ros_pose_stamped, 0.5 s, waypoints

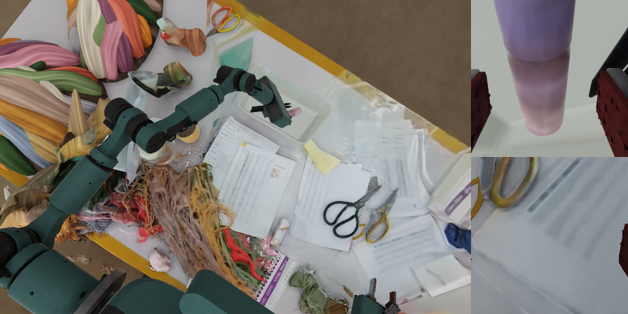R 314 -430 129, 77 -3 -64, -2 -100 2, 57. L 640 92 42, 24 -44 -86, 59 77 -23, 38. Camera 330 95 972, 9 6 -99, 54 -84 0
right_pose: {position: {x: 0.3139, y: -0.4301, z: 0.1287}, orientation: {x: 0.906, y: -0.004, z: 0.423, w: 0.015}}
right_gripper: {position: 0.0565}
left_pose: {position: {x: 0.6396, y: 0.0917, z: 0.0422}, orientation: {x: 0.285, y: 0.922, z: -0.182, w: 0.188}}
left_gripper: {position: 0.0384}

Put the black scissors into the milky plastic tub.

right_pose: {position: {x: 0.3127, y: -0.4247, z: 0.1326}, orientation: {x: 0.903, y: 0.001, z: 0.429, w: 0.014}}
right_gripper: {position: 0.0553}
left_pose: {position: {x: 0.6416, y: 0.0898, z: 0.1846}, orientation: {x: 0.285, y: 0.923, z: -0.180, w: 0.188}}
left_gripper: {position: 0.0373}
